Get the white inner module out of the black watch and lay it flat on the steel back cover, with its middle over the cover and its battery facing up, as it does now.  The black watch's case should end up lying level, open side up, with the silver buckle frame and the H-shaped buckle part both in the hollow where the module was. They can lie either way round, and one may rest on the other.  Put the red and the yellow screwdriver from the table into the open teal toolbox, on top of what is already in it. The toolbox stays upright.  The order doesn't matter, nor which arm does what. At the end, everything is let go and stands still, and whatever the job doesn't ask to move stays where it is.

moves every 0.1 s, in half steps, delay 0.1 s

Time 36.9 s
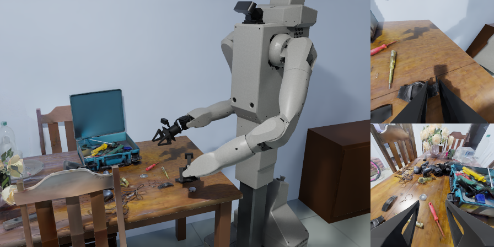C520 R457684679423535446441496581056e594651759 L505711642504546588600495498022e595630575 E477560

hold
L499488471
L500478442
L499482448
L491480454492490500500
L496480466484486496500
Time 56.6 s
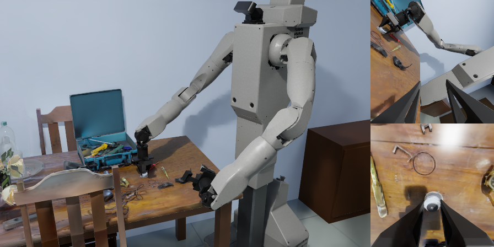C520 R443721654505599490408501461034e505639742 L516678589485488598546412496052e604614556 E477560

R501504496
hold
R499498498500500500518
R498500500500500500518
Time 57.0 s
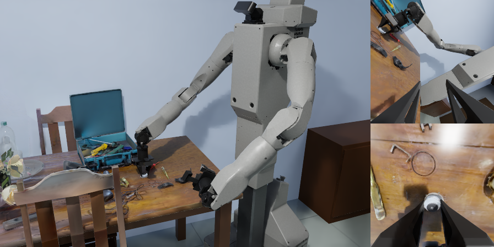C520 R443721654505599490408501461038e505639742 L516678589485488598546412496052e604614556 E477560

R500498498500500500513
R500496498
R498496500
hold
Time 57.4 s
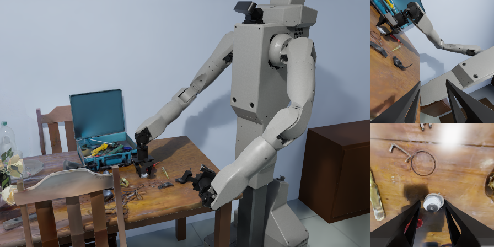C520 R443722654505599490408501461051e505639742 L516678589485488598546412496052e604614556 E477560

hold
R500496498
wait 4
R500468500
R500438500
R508436492500492502500
R505452495500484502500
R511472490498472500500
